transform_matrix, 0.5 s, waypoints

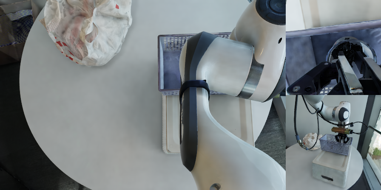R 648 -209 224, -2 -2 -100, 15 99 -3, 26. Camera 447 -10 933, 19 6 -98, -2 -100 -7
matrix: -0.988 0.151 -0.020 0.648 0.152 0.988 -0.025 -0.209 0.016 -0.027 -0.999 0.224; gripper: 0.026

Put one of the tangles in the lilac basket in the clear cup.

matrix: -0.991 0.131 -0.007 0.649 0.131 0.991 -0.003 -0.207 0.007 -0.004 -1.000 0.224
